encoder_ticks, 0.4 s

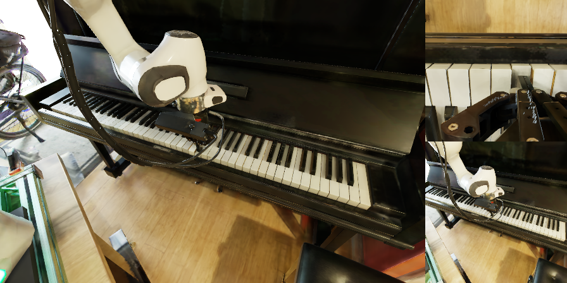R joints -4 29 1 -133 -1 163 -27, 509 -30 5, 0 -1 -100, -42 91 -1, 0. Camera 268 -412 476, 43 56 -71, 75 -65 -5
2005,2377,2055,537,2038,3901,1741,0

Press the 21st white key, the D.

1999,2371,2060,535,2033,3897,1744,0
